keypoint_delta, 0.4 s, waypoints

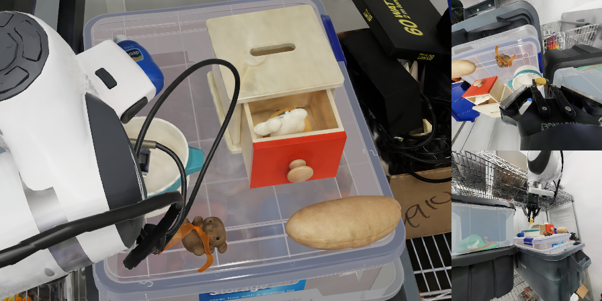R -143 634 457, 1 92 40, -100 -1 7, 26. Camera 1006, 0 79 61, 100 0 0

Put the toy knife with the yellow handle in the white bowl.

R507538537476510471528511469
